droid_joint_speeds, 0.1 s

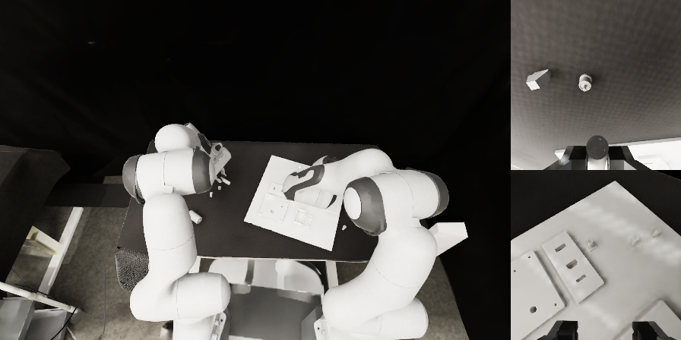R joints -3 20 18 -141 23 176 -1, 511 -115 102, 25 20 -95, 61 -79 -1, 39. L joints 9 32 -2 -112 -32 119 12, 541 243 86, -26 -51 -82, 89 -46 1, 14. Camera -145 49 1152, 57 4 -82, 7 -100 1

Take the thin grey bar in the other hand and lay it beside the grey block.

[0.17, 0.02, -0.27, 0.01, 0.03, 0.03, 0.22, 0.51, 0.15, 0.22, 0.03, 0.27, 0.08, -0.21, 0.19, 1.00]
